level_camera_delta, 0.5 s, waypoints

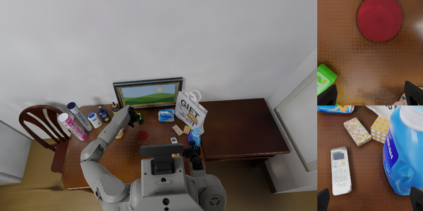R 220 1298 463, -7 63 77, 100 2 7, 89. L -227 1343 699, 13 99 -9, -49 -1 -87, 74. Camera 1476, -1 83 55, 100 2 0

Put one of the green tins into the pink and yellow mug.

L508506541531553531499
